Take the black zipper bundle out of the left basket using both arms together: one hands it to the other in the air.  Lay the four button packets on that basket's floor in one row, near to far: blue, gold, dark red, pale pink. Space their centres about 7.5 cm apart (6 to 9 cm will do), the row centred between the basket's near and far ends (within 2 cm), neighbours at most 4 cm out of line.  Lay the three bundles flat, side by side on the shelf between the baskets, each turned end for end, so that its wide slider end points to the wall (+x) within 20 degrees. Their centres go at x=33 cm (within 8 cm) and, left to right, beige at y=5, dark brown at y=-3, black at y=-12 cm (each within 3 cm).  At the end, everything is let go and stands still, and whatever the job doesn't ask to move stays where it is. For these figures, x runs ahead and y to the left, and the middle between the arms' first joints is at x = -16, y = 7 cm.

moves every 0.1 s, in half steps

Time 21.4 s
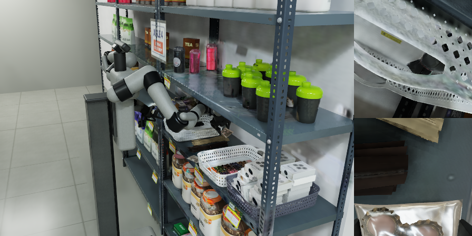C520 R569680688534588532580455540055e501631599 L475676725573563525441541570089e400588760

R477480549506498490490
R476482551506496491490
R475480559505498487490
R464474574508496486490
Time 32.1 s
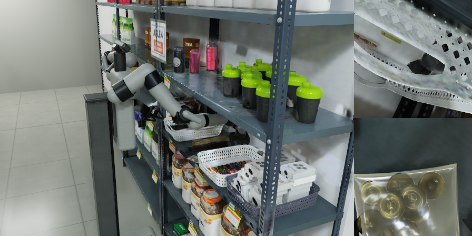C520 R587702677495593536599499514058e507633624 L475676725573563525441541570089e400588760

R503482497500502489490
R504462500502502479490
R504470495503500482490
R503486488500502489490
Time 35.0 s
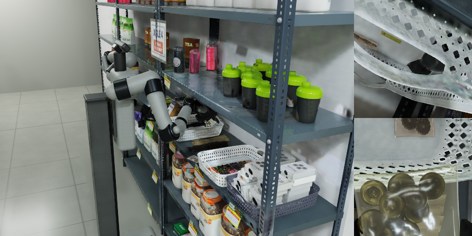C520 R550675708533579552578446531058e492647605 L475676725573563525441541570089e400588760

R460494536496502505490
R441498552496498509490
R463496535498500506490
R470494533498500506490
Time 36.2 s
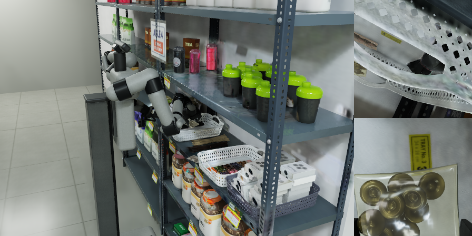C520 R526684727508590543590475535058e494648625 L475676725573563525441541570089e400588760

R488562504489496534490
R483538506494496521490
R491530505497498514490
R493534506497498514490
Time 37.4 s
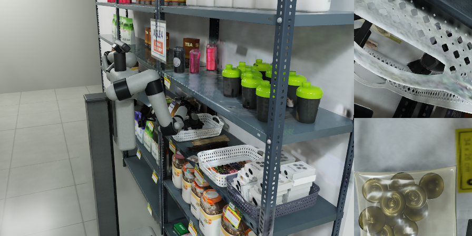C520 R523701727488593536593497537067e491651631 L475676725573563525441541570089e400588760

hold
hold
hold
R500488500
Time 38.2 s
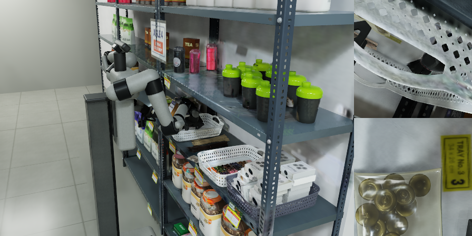C520 R524697728489592537593495538067e492650631 L475676725573563525441541570089e400588760

R495498496
R495500496
R494500498
R494500498
R494500498
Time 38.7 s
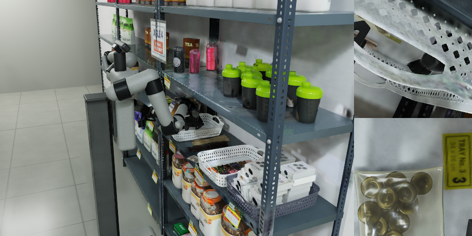C520 R524697727489592537593496537067e492650630 L475676725573563525441541570089e400588760

R496500499
hold
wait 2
R508468484507500488500
R518434471517500474500
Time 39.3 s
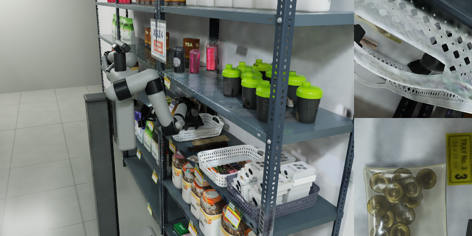C520 R524691726492591540592491538067e493650627 L475676725573563525441541570089e400588760

R530422462520502465500
R532432457519504467500
R540448447514504469500
R552458443512506470500
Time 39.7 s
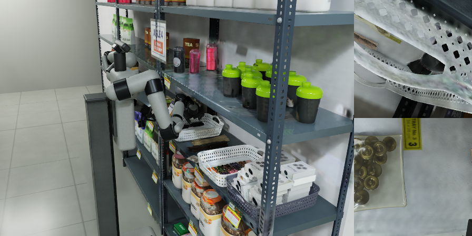C520 R530677717512585551588467535067e492649613 L475676725573563525441541570089e400588760

R559478442505506476505
R554496444500504483505
R553502448497504486500
R543506446495502490500
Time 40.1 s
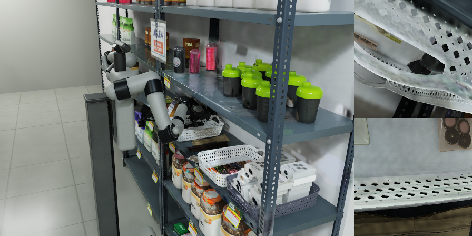C520 R539676707522584550585458532071e491648605 L475676725573563525441541570089e400588760

R541508441495502491500
R537510439492502493500
R529516436490500498500
R521516435488498502500
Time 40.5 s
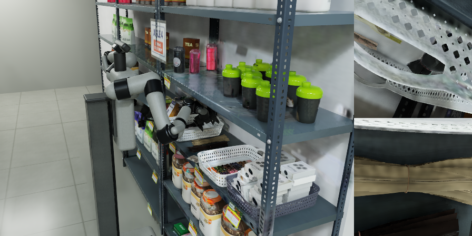C520 R546677695525585546584457533071e490645597 L475676725573563525441541570089e400588760

R522520429486500503500
R516522431486500503500
R517520429484498502500
R515520429483498504500e500464461
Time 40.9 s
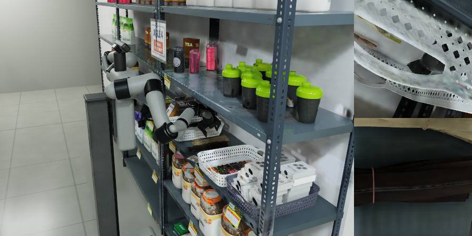C520 R550681681523590537585463537071e489640589 L475676725573563525441541570089e400588760

R517520429485500505500
R522518429486500503500
R523518430484500502500
R509520454490498503500
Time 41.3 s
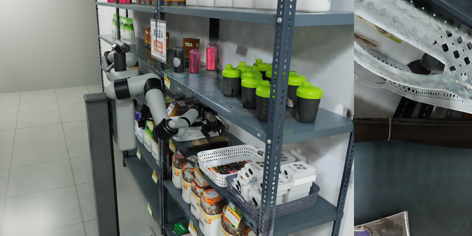C520 R554684666520594527586470541071e489634582 L475676725573563525441541570089e400588760

R506516462492498503500
R512512459491498501500e502474484
R516512455491500501500e504472484
R517508464494500500500
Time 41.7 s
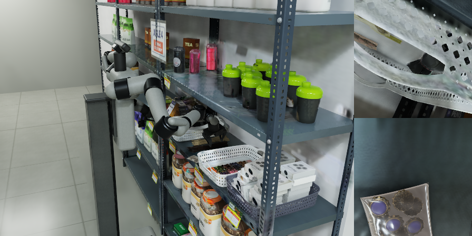C520 R555687659517596521587475543071e489630579 L475676725573563525441541570089e400588760

R512506475496500499500
R513502479496500499500
R510502485
R510504487496498499500
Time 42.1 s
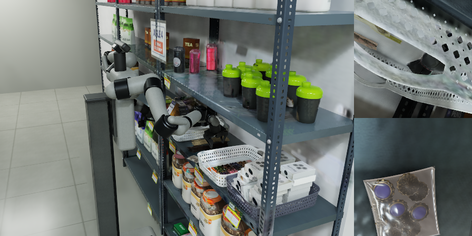C520 R556688655516597519587477543071e489628578 L475676725573563525441541570089e400588760

R511504483
R511504483
R509504482496500499500
R507504488e505486498
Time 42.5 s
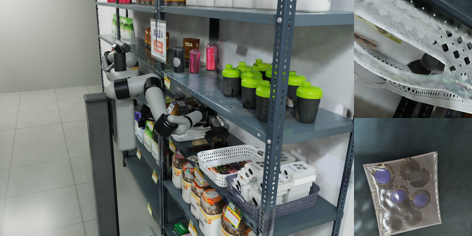C520 R557688652516597517587478544071e489627577 L475676725573563525441541570089e400588760

R506502496e505488498
R507498498
R509496499
R507500498
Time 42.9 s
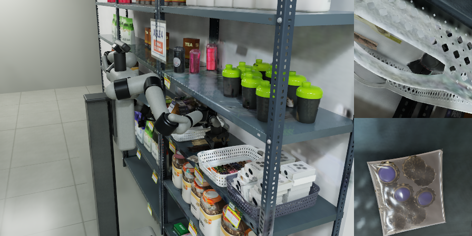C520 R557689652516597516587479544071e489626577 L475676725573563525441541570089e400588760

R506498500
R505500498
hold
hold
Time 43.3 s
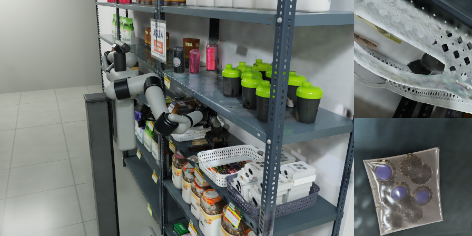C520 R557689652517597517587478544071e490626578 L475676725573563525441541570089e400588760

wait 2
R505526509491494512506
R509550516480488522506
R503550525480488522505
R504534527487490516500
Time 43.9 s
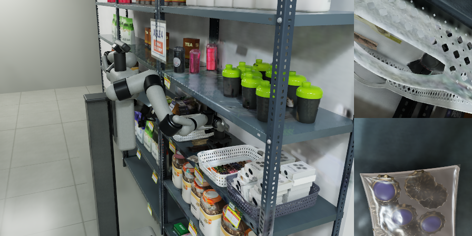C520 R559698653504600506586494550077e494630585 L475676725573563525441541570089e400588760

R505524515491496512500
R500522506495498507500
R495514507e511490511
R496512505499498504500e512486509
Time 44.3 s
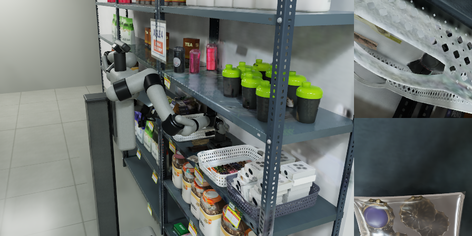C520 R558703654499600503586500552077e496631590 L475676725573563525441541570089e400588760

R503502503
R504502500
R501502503500500500460
R499502502500500500460
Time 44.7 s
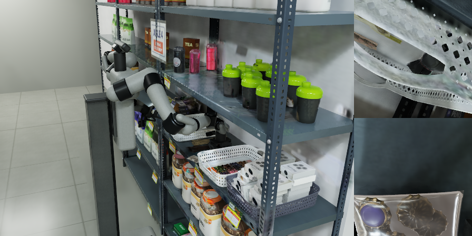C520 R559703654499600502586500551060e497630590 L475676725573563525441541570089e400588760

R499500502500500500475
R499500502500500500481
R499500502499500502481
R497500503499500502481
R497482501501500496490
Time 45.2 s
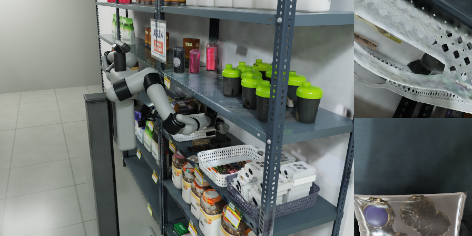C520 R559703654499600503586500551057e497630590 L475676725573563525441541570089e400588760

R498464499503500493490
R501466498503500493490
R504478495
R507486498e505482493
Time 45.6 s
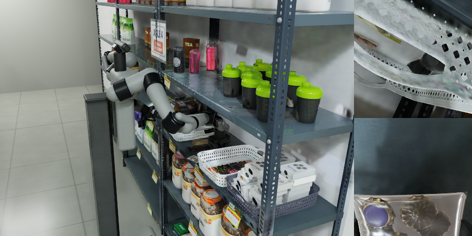C520 R558698654501600504585497552057e497628588 L475676725573563525441541570089e400588760

R504492500e503486497
R506494500
R505498498
R503498497
R503498497
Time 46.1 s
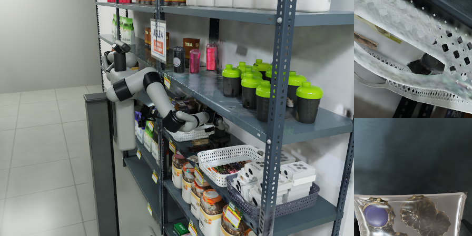C520 R559697655502600504585496552057e497626587 L475676725573563525441541570089e400588760

hold
hold
hold
R499472536512502485490
R496442569521506474490
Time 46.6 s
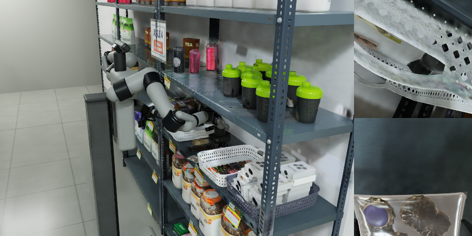C520 R560695656506600506586491550057e497626587 L475676725573563525441541570089e400588760

R486432591524504471490
R482440590522504470490
R469460578518504477490
R464472570513502484490
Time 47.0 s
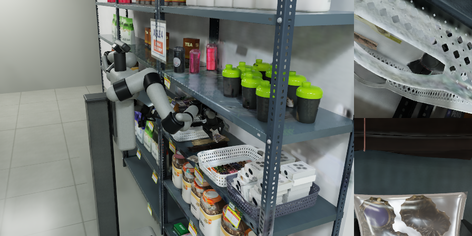C520 R556682674528594521584465542057e496629588 L475676725573563525441541570089e400588760

R466474564510504485490
R481480544508502490490
R479476548508500490490
R478474551508504484490
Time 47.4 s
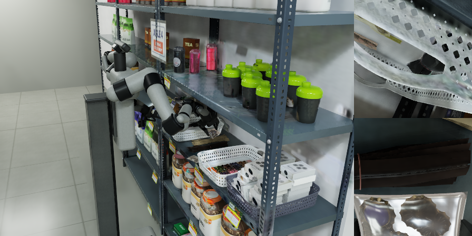C520 R551680683537590524582456538057e496632593 L475676725573563525441541570089e400588760

R459472572512502485490
R473476552508500490490
R481474548508500490490
R476474555511502489490
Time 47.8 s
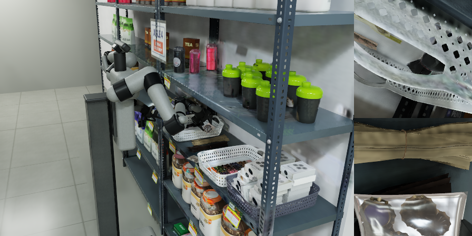C520 R546676692543586528579449534057e497634598 L475676725573563525441541570089e400588760

R461478571513500490490
R477484547509500493490
R479488548510496497490
R474492556511492500490
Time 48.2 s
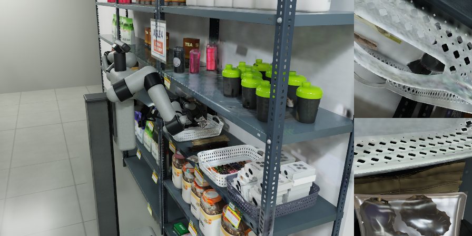C520 R539673703546582535577444531057e498637605 L475676725573563525441541570089e400588760

R461492571514490503490
R470498548509492504490
R472500549509490506490
R466502560510488508490
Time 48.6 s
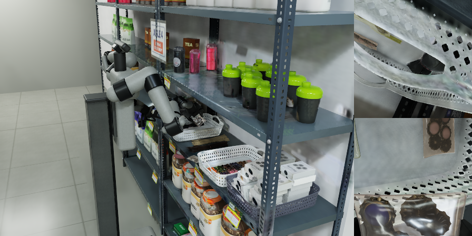C520 R533673714541580544577444531057e496642612 L475676725573563525441541570089e400588760

R457502571513486510490
R474498545509492506490
R472508534502494512490
R459518538498494521490
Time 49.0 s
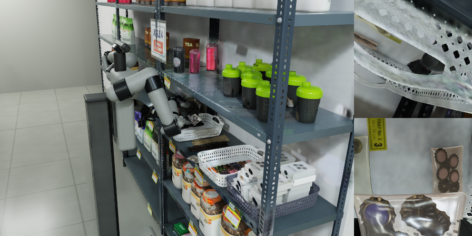C520 R527674724533581549579448533057e495645618 L475676725573563525441541570089e400588760

R451528526492494531490
R453532505486498535490
R461538491481502538490
R462534492481502538490
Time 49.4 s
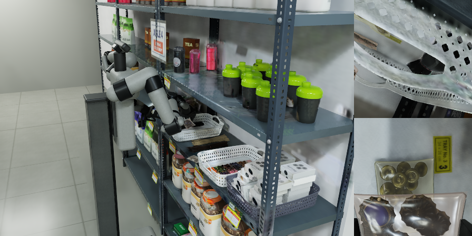C520 R517682724510591540589473537057e496645623 L475676725573563525441541570089e400588760

R461530495482500536490
R462532494482500536490
R462532494482500534490
R465530495483502532490
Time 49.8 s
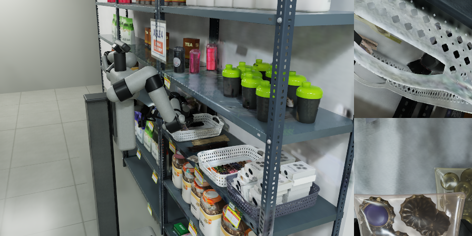C520 R510690722488595528593501538057e497644628 L475676725573563525441541570089e400588760

R473530498488500525490
R483528500491500518490e505492515
R489516500496500511490e510488508
R501512503
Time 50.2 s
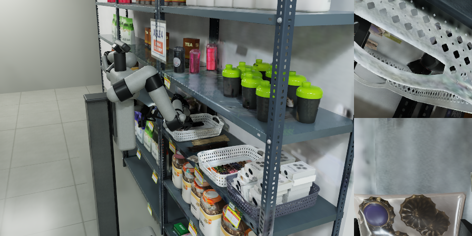C520 R507695721477595522592514536057e497643630 L475676725573563525441541570089e400588760

R502514505
R498512506
R497510503
R500502506501496498514
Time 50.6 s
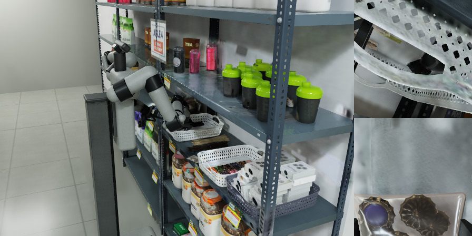C520 R507697721477595522592514536058e497644630 L475676725573563525441541570089e400588760

R500500504501498498510
R500498504503498499508
R500498504
R499500504
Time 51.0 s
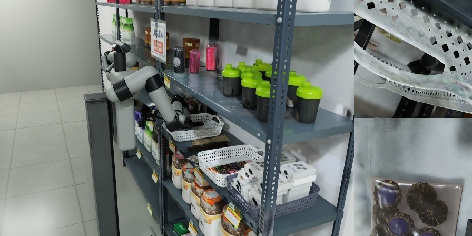C520 R507698721477595522592514537066e497644630 L475676725573563525441541570089e400588760

hold
R501486503
R502474501
R500472500e519476501
R497480497e517476500
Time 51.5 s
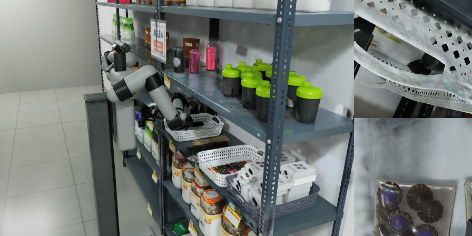C520 R507693722477594524592513537066e498642631 L475676725573563525441541570089e400588760

R500494496
R499498497
R497500497
hold
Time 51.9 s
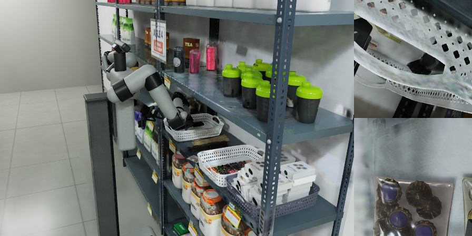C520 R507693722478595523592513537066e499640630 L475676725573563525441541570089e400588760

hold
hold
hold
hold
R517484496512492492500
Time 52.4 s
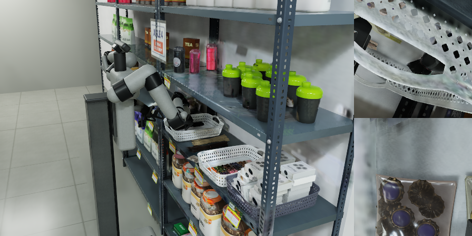C520 R507692722478595524592511538066e499640629 L475676725573563525441541570089e400588760

R534468490524484484500
R546466486527482481500
R546472482525482480500
R541470484527480481500
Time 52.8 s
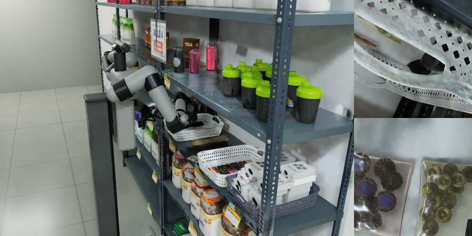C520 R515685720486592538587493549066e499641619 L475676725573563525441541570089e400588760

R541468484529480481500
R542472480527482481500
R539474479524480482500
R535480471519476484500
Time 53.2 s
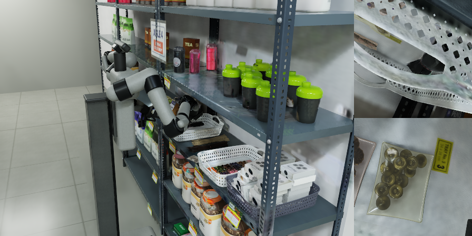C520 R524677717492583555574468559066e497641605 L475676725573563525441541570089e400588760

R534486462515472484500
R535496449508468484500
R534502440503464486500
R536508435499464487500
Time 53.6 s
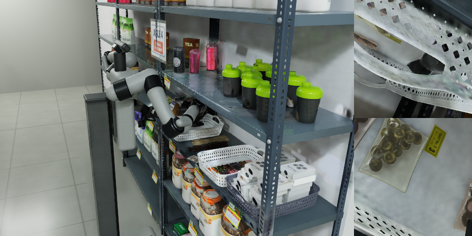C520 R530674710488579560556456570066e496637597 L475676725573563525441541570089e400588760

R535508434498464484500
R526510439497466481500
R522518438495468481500
R514524437492470476500
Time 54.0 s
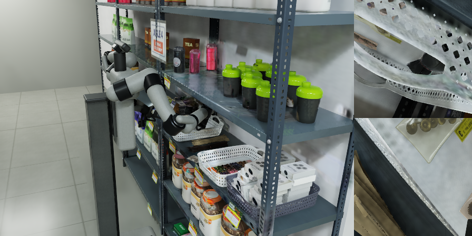C520 R534676698483581556531450581066e497632592 L475676725573563525441541570089e400588760

R516526438489472472500
R513524441492472471500
R515524441494472472500
R513526441493472474500
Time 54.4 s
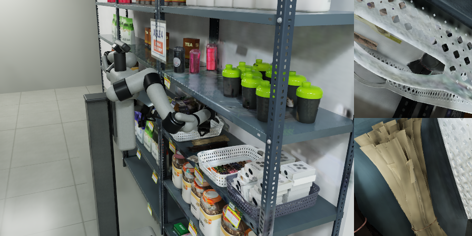C520 R537680685491587548500452588066e497627587 L475676725573563525441541570089e400588760

R510526448494476478500
R507520460495484485500
R506516468494488487500
R505514472496486488500
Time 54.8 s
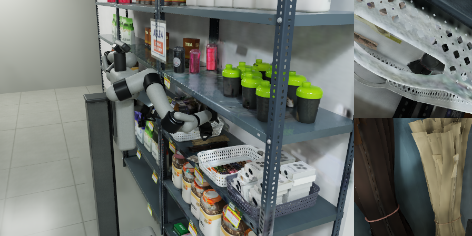C520 R539684678496590544484456588066e496626585 L475676725573563525441541570089e400588760

R504514474498488488500e490510492
R502510477497490490500e492510493
R497512481496490494500
R498508488498494495500
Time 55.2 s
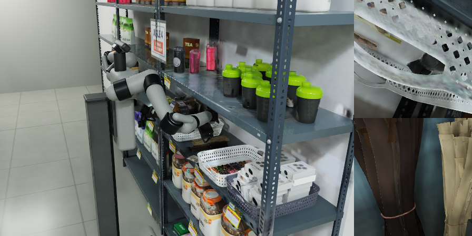C520 R539685674498590543476458588066e495627584 L475676725573563525441541570089e400588760

R503506488498494495500
R502508484498492495500
R503508482498492493500
R503506486498496495500
